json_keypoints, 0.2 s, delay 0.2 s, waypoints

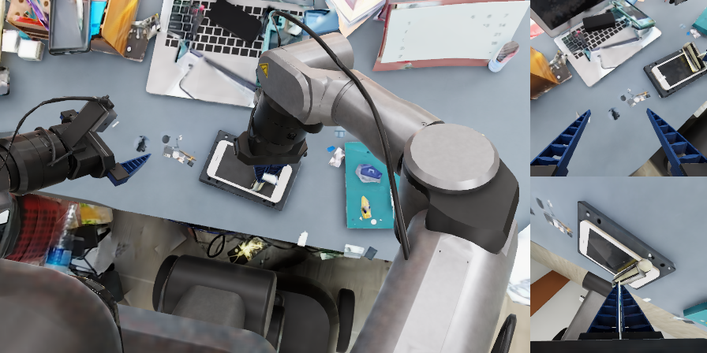R 255 -45 65, -48 25 -84, 24 -89 -40, 3. L 287 214 98, 46 -36 -81, -61 -79 0, 100. Camera 183 -169 863, 9 15 -98, 17 -98 -13
{"right": {"points": [312.6, -75.7, 165.9, 252.6, -35.3, 69.5, 258.0, -55.6, 60.3]}, "left": {"points": [231.1, 256.4, 195.5, 249.7, 166.1, 97.9, 323.4, 260.9, 98.2]}}

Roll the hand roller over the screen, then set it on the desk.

{"right": {"points": [317.9, -76.3, 161.5, 258.7, -37.7, 63.9, 263.3, -55.6, 56.1]}, "left": {"points": [230.9, 256.0, 195.5, 249.2, 165.3, 98.0, 323.3, 260.9, 98.0]}}
